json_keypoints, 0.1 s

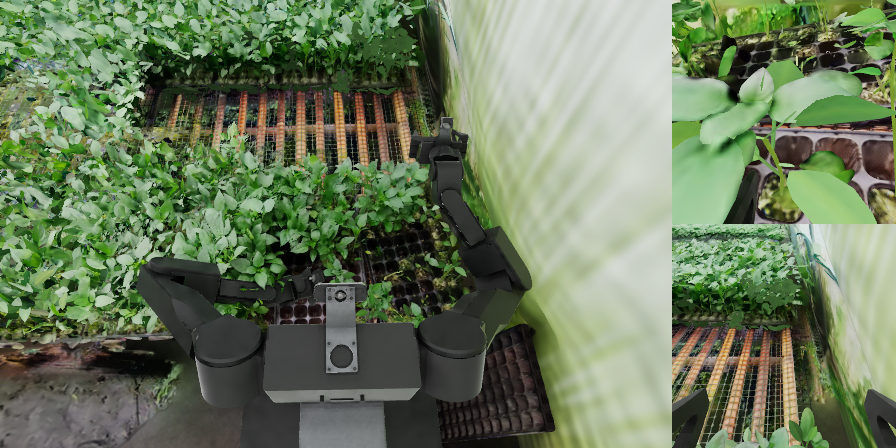R 604 -271 409, 98 -1 -21, -1 -100 1, 99. L 317 3 98, 32 -90 -30, -94 -26 -23, 31. Camera -184 8 1218, 53 -1 -85, -2 -100 -1
{"right": {"points": [487.1, -269.5, 434.8, 605.0, -211.3, 409.0, 603.6, -330.6, 409.6]}, "left": {"points": [278.7, 110.7, 133.9, 293.4, -3.7, 92.2, 341.2, 9.5, 103.9]}}

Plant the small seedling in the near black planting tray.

{"right": {"points": [487.1, -269.4, 434.9, 605.0, -211.3, 409.0, 603.6, -330.6, 409.5]}, "left": {"points": [277.2, 118.3, 137.0, 291.3, 3.5, 95.6, 340.6, 17.1, 108.1]}}
